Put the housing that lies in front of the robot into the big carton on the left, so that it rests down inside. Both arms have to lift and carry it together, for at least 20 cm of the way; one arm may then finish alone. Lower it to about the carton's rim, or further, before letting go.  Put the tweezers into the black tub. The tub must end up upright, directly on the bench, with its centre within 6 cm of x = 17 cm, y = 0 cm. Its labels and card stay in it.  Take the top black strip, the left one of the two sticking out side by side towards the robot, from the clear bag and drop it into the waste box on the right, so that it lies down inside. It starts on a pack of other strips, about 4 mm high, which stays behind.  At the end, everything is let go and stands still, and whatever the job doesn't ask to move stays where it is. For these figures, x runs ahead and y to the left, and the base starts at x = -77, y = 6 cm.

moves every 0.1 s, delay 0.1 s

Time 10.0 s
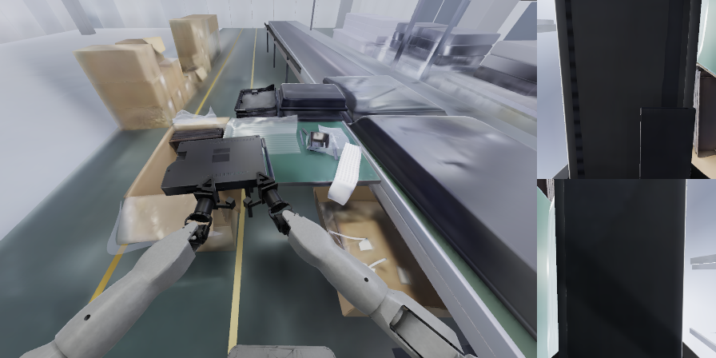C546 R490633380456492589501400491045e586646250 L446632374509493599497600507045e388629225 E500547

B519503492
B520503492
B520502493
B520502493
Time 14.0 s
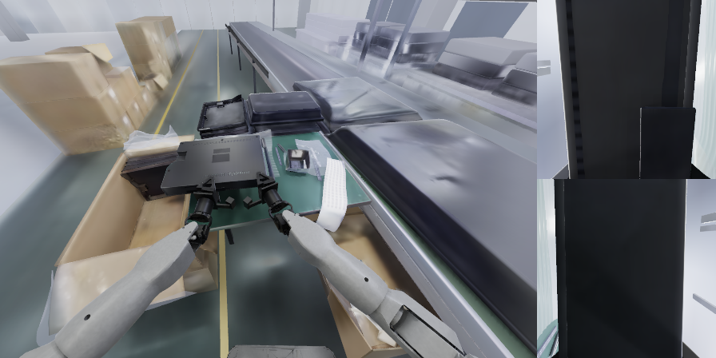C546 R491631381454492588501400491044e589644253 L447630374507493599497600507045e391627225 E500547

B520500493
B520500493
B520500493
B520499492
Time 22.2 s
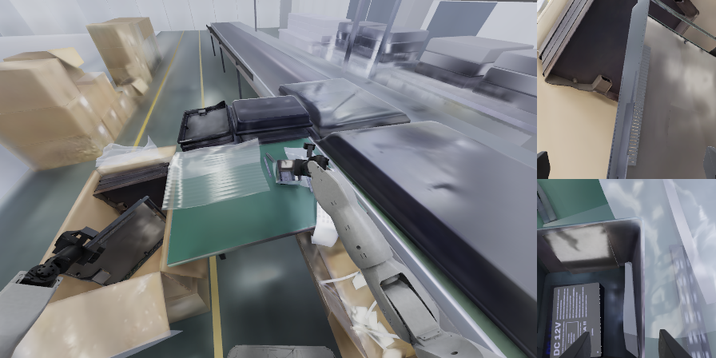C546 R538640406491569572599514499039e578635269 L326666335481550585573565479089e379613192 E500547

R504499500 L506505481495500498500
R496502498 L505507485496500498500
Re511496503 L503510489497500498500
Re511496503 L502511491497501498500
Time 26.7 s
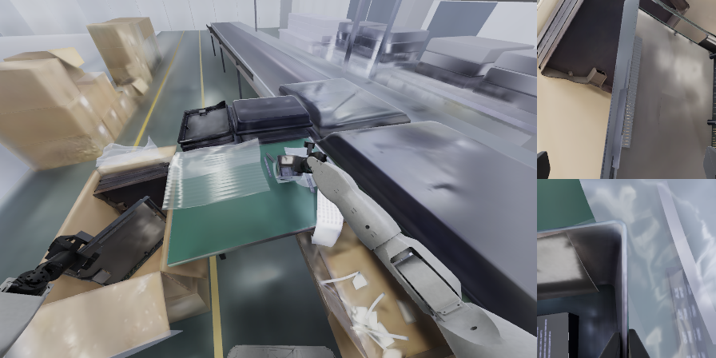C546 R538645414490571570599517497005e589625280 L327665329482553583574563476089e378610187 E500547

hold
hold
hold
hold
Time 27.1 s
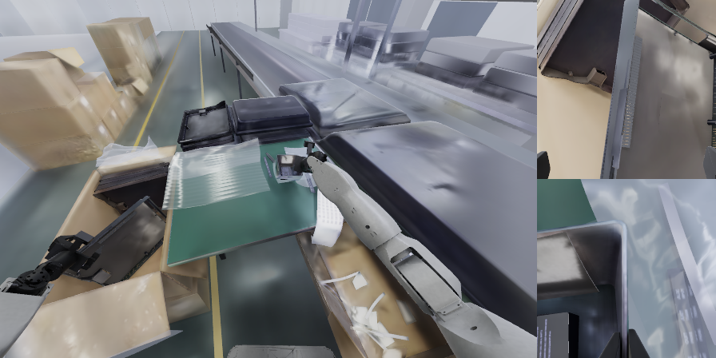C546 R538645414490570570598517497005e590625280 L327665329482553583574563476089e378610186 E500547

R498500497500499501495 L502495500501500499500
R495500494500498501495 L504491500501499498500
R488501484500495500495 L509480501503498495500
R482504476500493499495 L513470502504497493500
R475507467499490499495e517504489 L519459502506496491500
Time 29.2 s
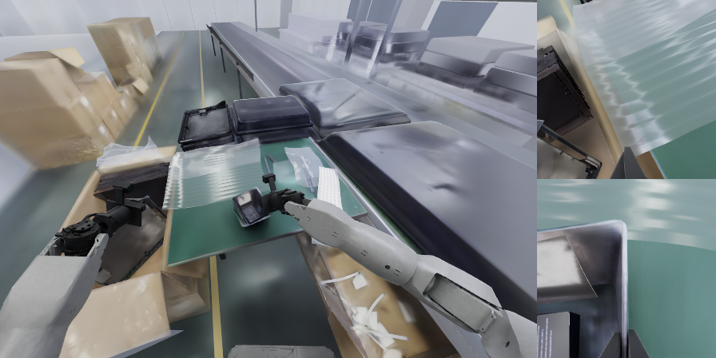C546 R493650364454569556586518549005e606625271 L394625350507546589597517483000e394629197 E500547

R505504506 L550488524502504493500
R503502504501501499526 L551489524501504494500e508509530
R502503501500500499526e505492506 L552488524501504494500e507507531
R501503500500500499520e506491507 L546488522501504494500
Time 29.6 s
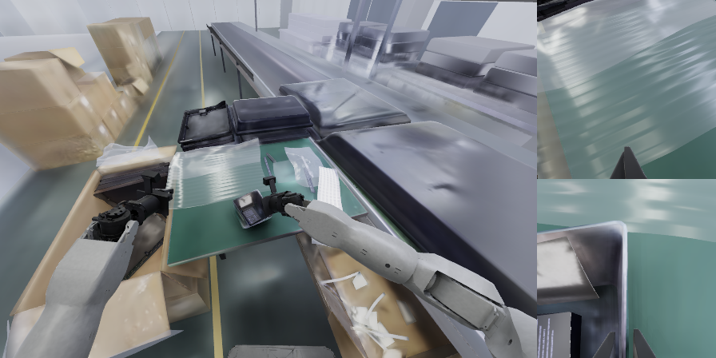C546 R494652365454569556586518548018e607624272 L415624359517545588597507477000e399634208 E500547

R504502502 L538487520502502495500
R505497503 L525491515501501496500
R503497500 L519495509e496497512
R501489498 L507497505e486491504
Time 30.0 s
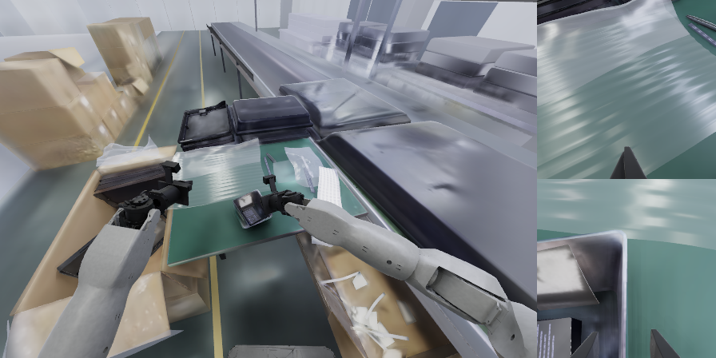C546 R494650366455568557586517548029e609621274 L430620365523542588597501474000e403637217 E500547

R501482497e506489509 L498498502
R500475499e507485512 L495498501
R502470503 L497499501
R503478502 L498499501e484489499
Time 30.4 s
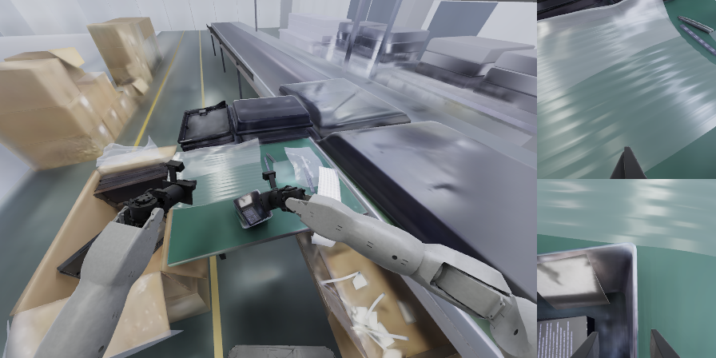C546 R494643365455569557586518548029e610619277 L432620365525543587596500473000e400635218 E500547

R501489498 L498498501e481486499
R501500497e504492505 L497499500
R501504498e504493504
R502503500 L502502500
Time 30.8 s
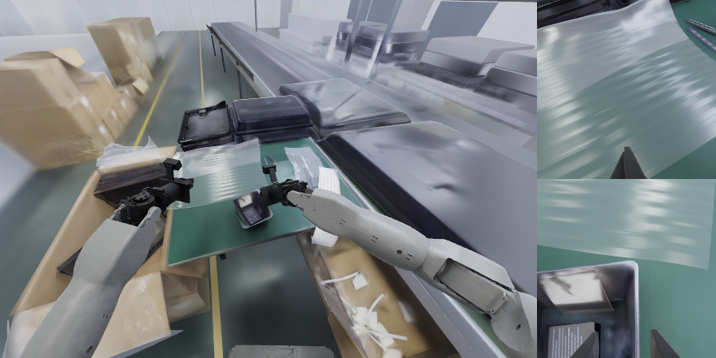C546 R494638365454569556586517548029e611616279 L430619366523542588597502474000e396632218 E500547

R502499502 L501501500
R502502500 L500501500
R501503500
hold
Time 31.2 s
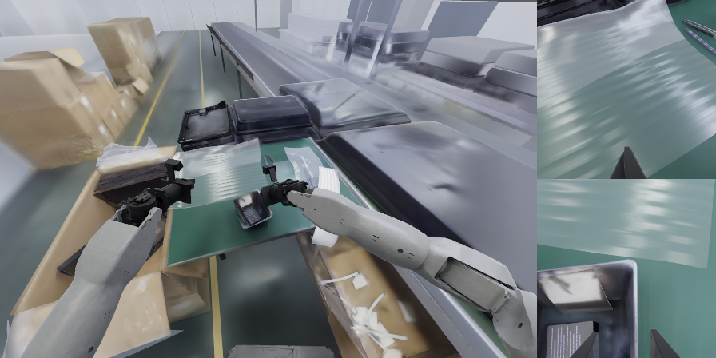C546 R494638365455569557586517548029e611615279 L431619366524542588596501474000e396632218 E500547

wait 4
B505501500
B510502500
B514504500
B517505500
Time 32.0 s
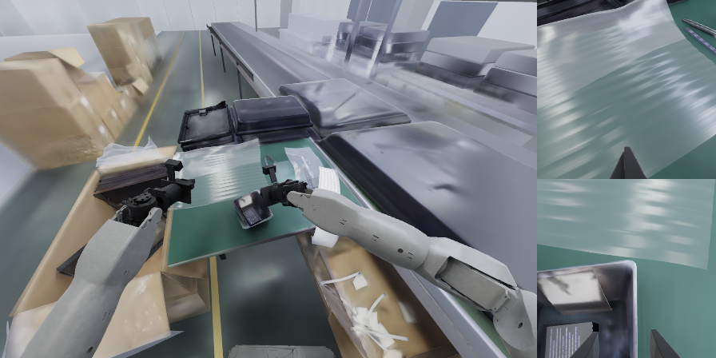C546 R496639364454569556586517549029e613616279 L432621364523542588597501475000e398633216 E500547

B518506500
B518506500
B518507500
B518507500
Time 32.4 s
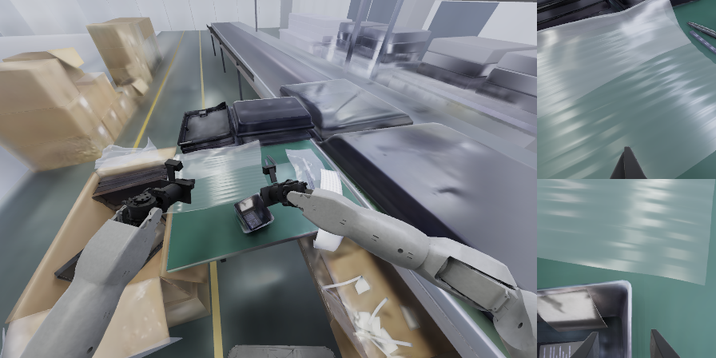C546 R493640364454569556586517549029e611618280 L430622365523542588597501475000e396634216 E500547

B518507500
B518508500
B517508500
B517508500
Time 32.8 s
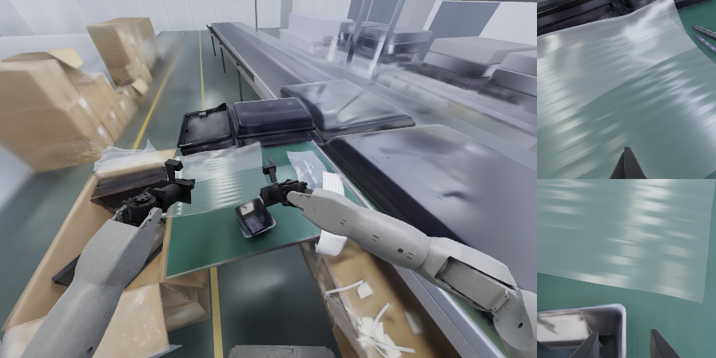C546 R493640364455569557586517548029e610617277 L429622365524542588596501473000e394634217 E500547

B517508500
B517508500
B518508500
B518508500
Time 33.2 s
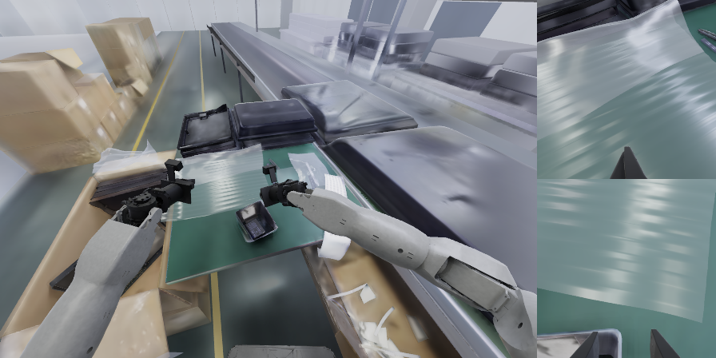C547 R495640363455569556586517548029e612617277 L432622363523542588597501474000e397634215 E500547

B518508500
B517509500
B517509500
B517509500
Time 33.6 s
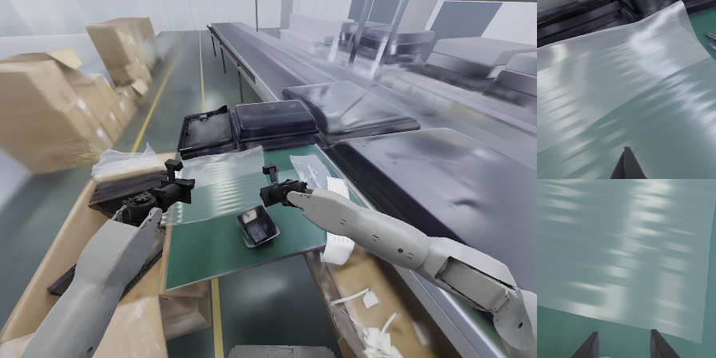C546 R495639364455569556586517548029e612616279 L431620365523542588597501474000e397633217 E500547

B517508500
B518508500
B518508500
B518508500
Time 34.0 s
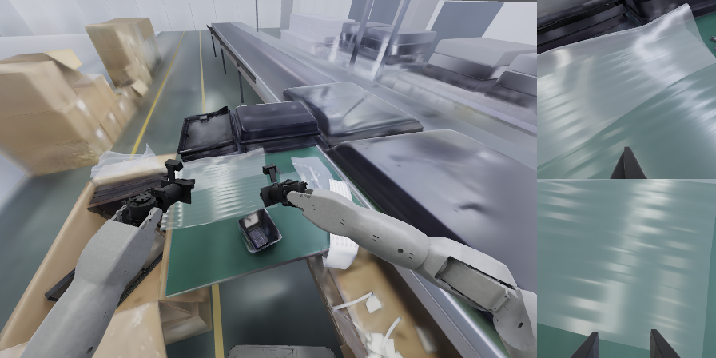C546 R497640365454569556586517549029e614617280 L433622365523542588597501475000e400634216 E500547

B518508500
B513507500
B508505500
B504503500
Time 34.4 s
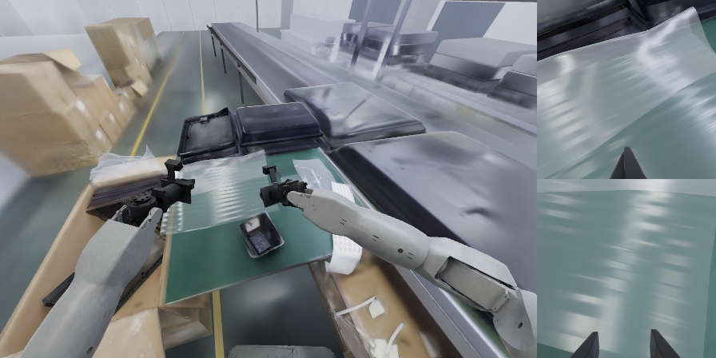C546 R493633364455569556586517548029e610610279 L430615365523542588597501474000e395627217 E500547

hold
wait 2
R502500505
R504500510
R508499524500500498500
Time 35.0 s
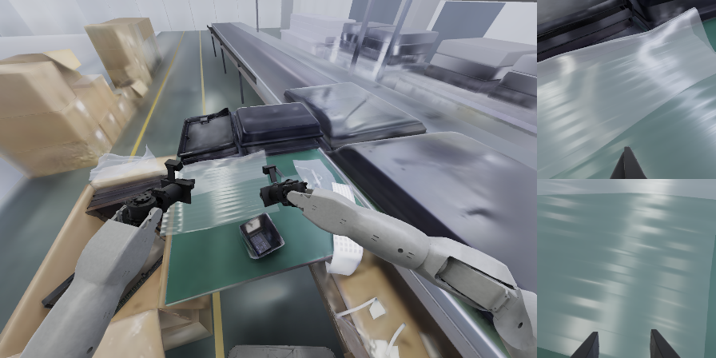C545 R494643366454569556586517549029e611619281 L431624366523542588597501474000e396637218 E500547

R512500536500500496500e499480519
R516499547500501495500e497475524
R517494554501500495500
R518493557501501495500
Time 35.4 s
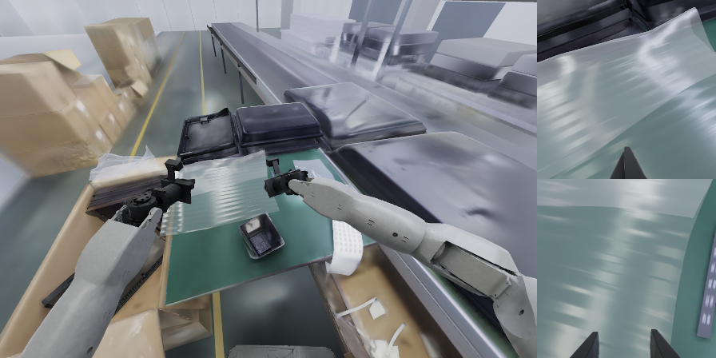C545 R499644380457572555586514548029e611613287 L431624366523542588597501474000e396637218 E500547

R517496556501501495500
R514502551501500495500
R514506549500500495500e484474523
R514511545500500495500e483476521
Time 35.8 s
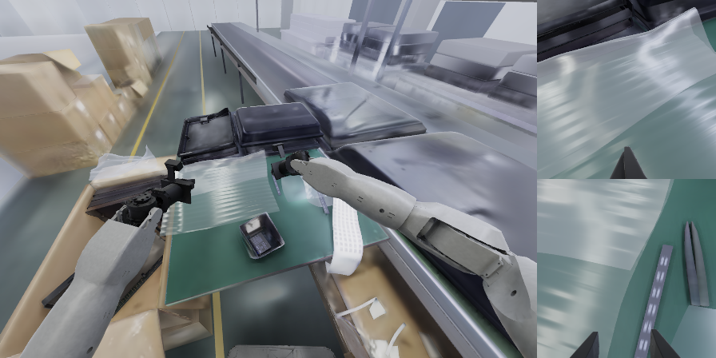C545 R507645401462574556587508548029e605605295 L431624366523542588597501474000e396637218 E500547

R513511544501501496500
R510514538502501496500
R506521529500500496500
R503521520
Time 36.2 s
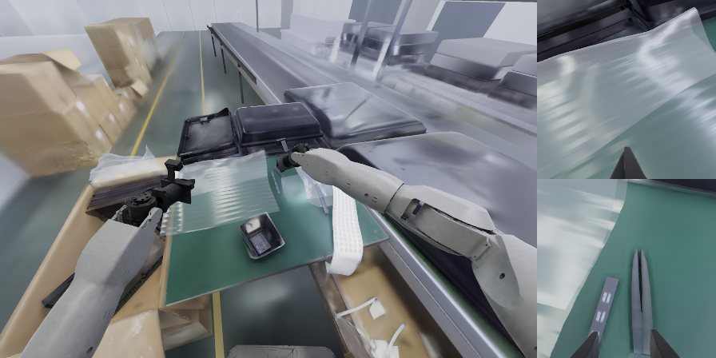C545 R513651417467576557588503547029e599599301 L431624366523542588597501474000e396637218 E500547

R502518516500500498500
R502511512
R501505509e493492506
R499500505e498492505
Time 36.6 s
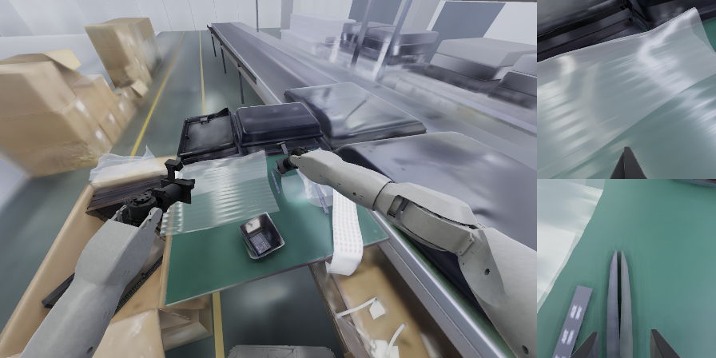C545 R514659422469577556588501547029e593598303 L431624366523542588597501474000e396637218 E500547

R499496503
R499495502
hold
hold
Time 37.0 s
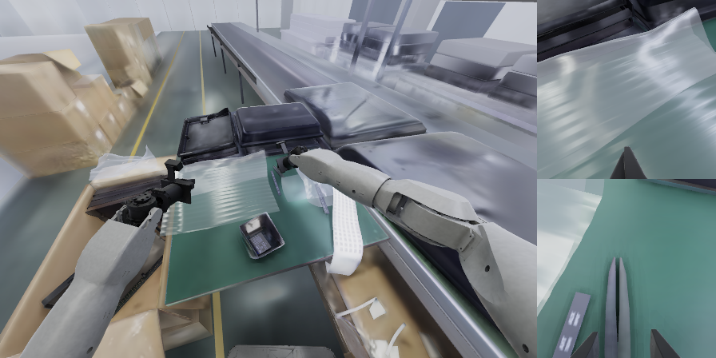C545 R514658423469577556588501548029e592597305 L431624366523542588597501474000e396637218 E500547

hold
R498503501
R497506501
R496505501
R495506500500499500500
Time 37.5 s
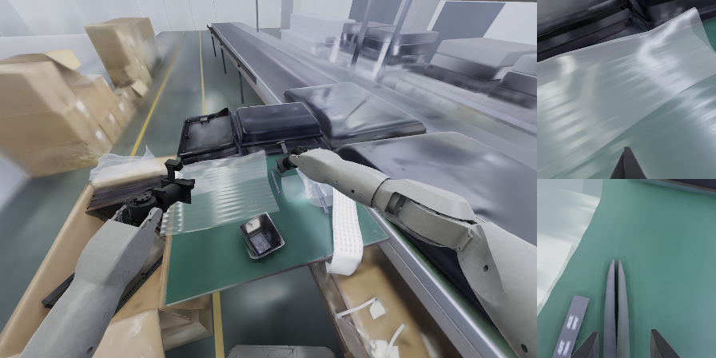C545 R514658423469577556588501547029e591597305 L431624366523542588597501474000e396637218 E500547

R495507501
R497506501
R496506501500499499500
R496507501e495497503
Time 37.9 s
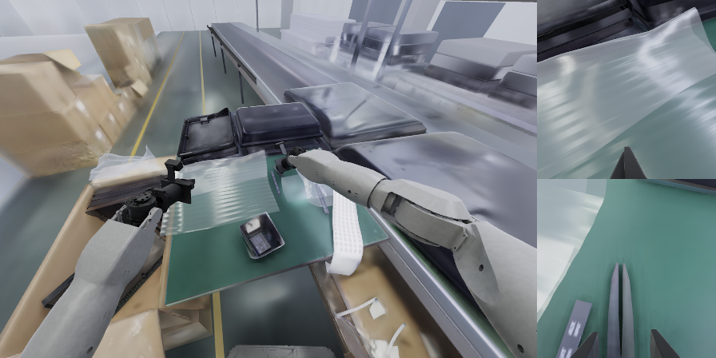C545 R512660424468576556588501548029e589597305 L431624366523542588597501474000e396637218 E500547

R497507501
R497504501
R498501503
R499502501
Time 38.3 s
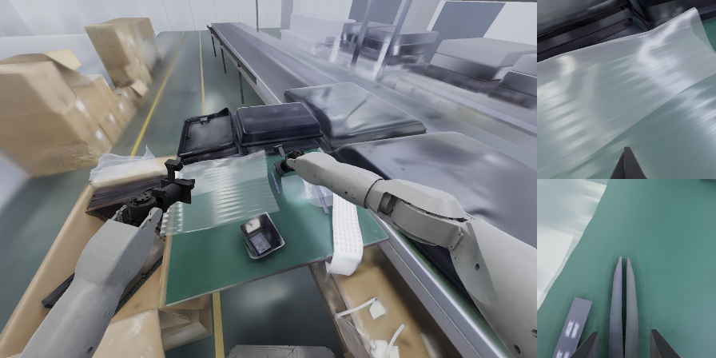C545 R512664424469577556587500549029e588597305 L431624366523542588597501474000e396637218 E500547

R499503500
R499505500
R499506499
R499506499
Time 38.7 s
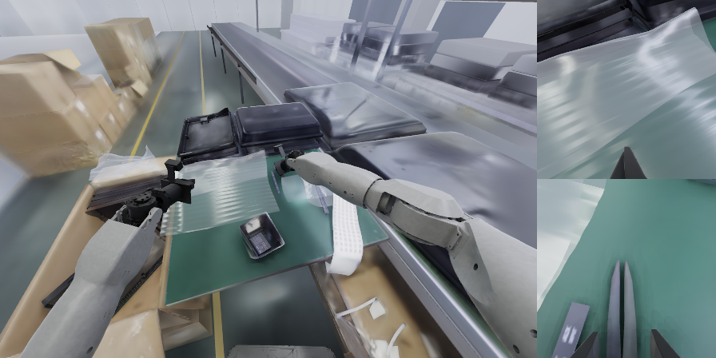C545 R512664425469577556587500548029e587597306 L431624366523542588597501474000e396637218 E500547

R499506499
R499507499
R498508498
R499508498
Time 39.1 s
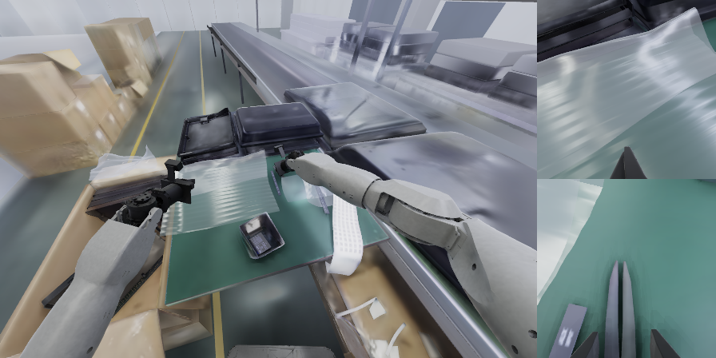C545 R512665425469576556588500548029e586597306 L431624366523542588597501474000e396637218 E500547

R498508498
R499508498
R499507498
R499507498
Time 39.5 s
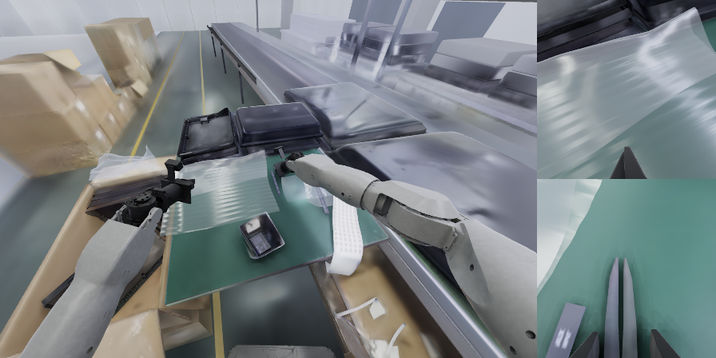C545 R512667425469576556588500548029e585598305 L431624366523542588597501474000e396637218 E500547

R500508499
R500500500
R500500500
hold
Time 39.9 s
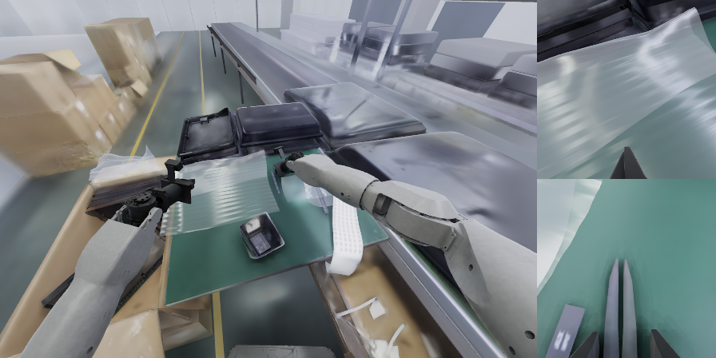C545 R512667425468576556587501549029e585598305 L431624366523542588597501474000e396637218 E500547

hold
R499502499500500500470
R500502499500500500470
R501501500500500500483
R501501500500500500483
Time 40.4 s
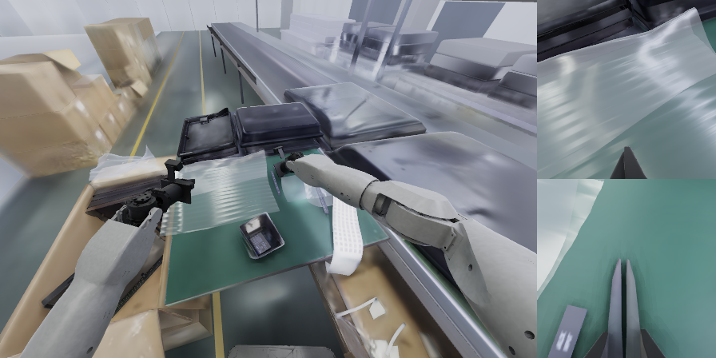C545 R511667425468576556587501549018e585598305 L431624366523542588597501474000e396637218 E500547

R501500500500500500483
R501494500
R500488500
R501475500
R501461501
R501451504
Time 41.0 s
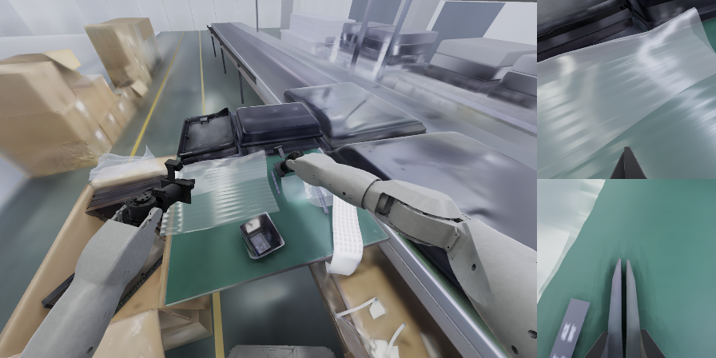C545 R512664424469577555587500549018e587597306 L431624366523542588597501474000e396637218 E500547

R502450504
R501462502
R501475501
R500488500
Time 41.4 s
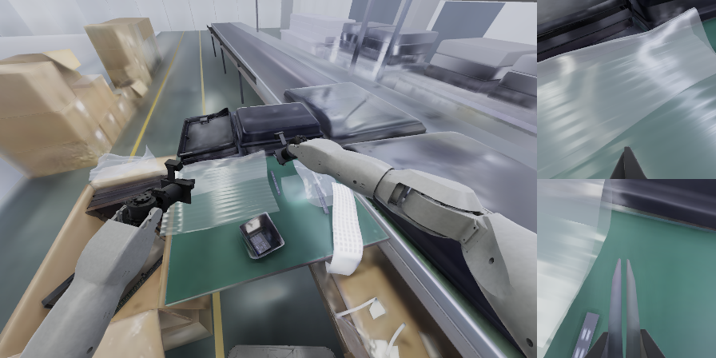C545 R512646426469576557588500548018e592591307 L431624366523542588597501474000e396637218 E500547

R500497499
hold
hold
R499500492500499500490
R498500485499497500490
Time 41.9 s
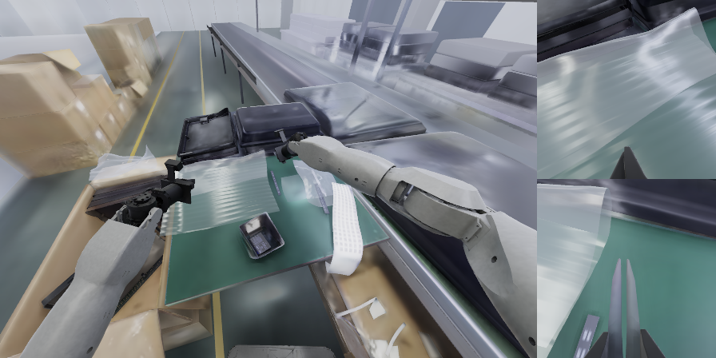C545 R512644426469576557587500549018e593590307 L431624366523542588597501474000e396637218 E500547

R495501472499495500490
R495502465499494500490
R496503466499494500490
R497503467499494500490e523495494
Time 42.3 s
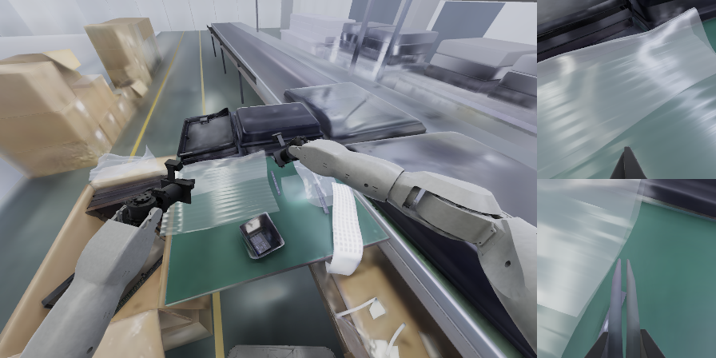C545 R509644415465576554584500555018e600591305 L431624366523542588597501474000e396637218 E500547

R496501465499494499490e523492495
R495497466500494500490
R494491469501494500490
R494494466500493500490
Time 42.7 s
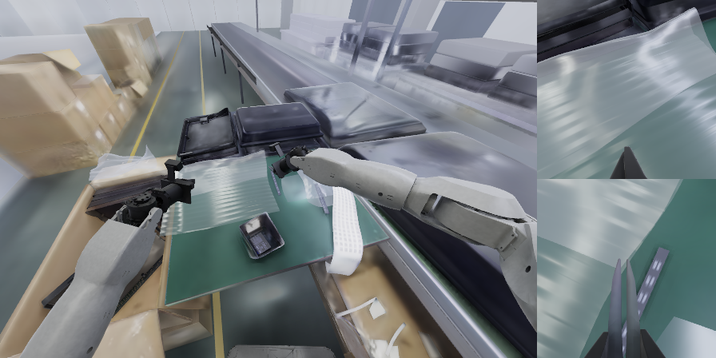C545 R507646401461578550579500562018e608590302 L431624366523542588597501474000e396637218 E500547

R495497465499494500490
R495500464499494500490e517491495
R495500464500493500490e516490496
R495498465500493499490
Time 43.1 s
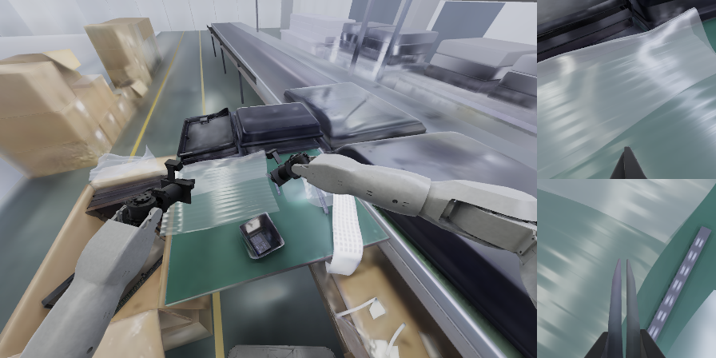C545 R504646386458579545573500568018e614589300 L431624366523542588597501474000e396637218 E500547

R494492468500494500490
R493494467500494500490
R494498465500493500490
R495500464500493499490
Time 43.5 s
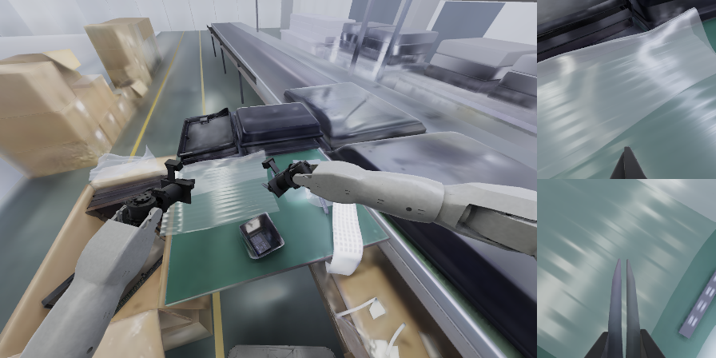C545 R500644373453579541566500575018e619587297 L431624366523542588597501474000e396637218 E500547

R495499464499494499490
R494498465499494500490
R493499464499493500490
R494501462499493500490
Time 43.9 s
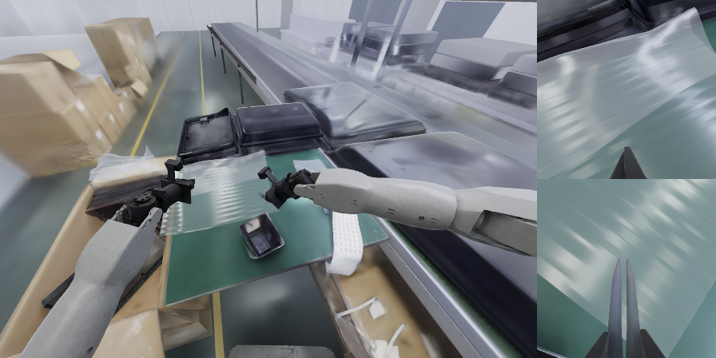C545 R498644359451579536559500581018e623587295 L431624366523542588597501474000e396637218 E500547

R495501463499493499490
R494500463499493499490
R494500463500493499490
R494499464500494500490
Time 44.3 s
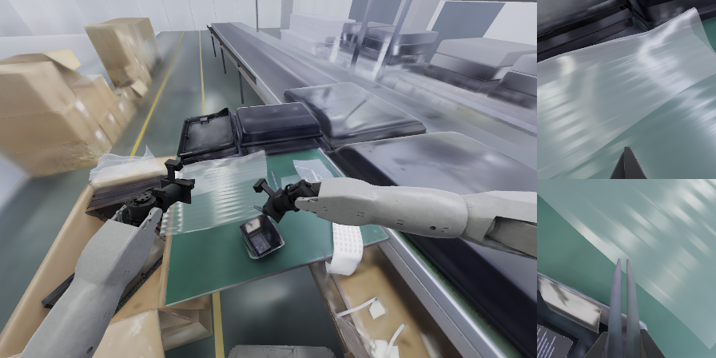C545 R495644345448580530551500586018e625587294 L431624366523542588597501474000e396637218 E500547

R494502463499494500490
R494504463499493500490
R496503476500495500490
R498510485
